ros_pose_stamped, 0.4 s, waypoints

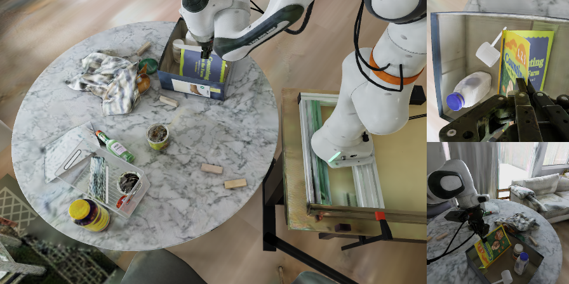R 459 -272 207, -7 -42 -90, 9 90 -43, 4. Camera 395 498 992, 3 -45 -89, -100 -7 0
pose: {position: {x: 0.4589, y: -0.2720, z: 0.2068}, orientation: {x: -0.052, y: -0.974, z: 0.218, w: 0.023}}
gripper: {position: 0.0037}

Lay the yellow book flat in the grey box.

pose: {position: {x: 0.4558, y: -0.2794, z: 0.1429}, orientation: {x: -0.051, y: -0.975, z: 0.215, w: 0.023}}
gripper: {position: 0.0000}
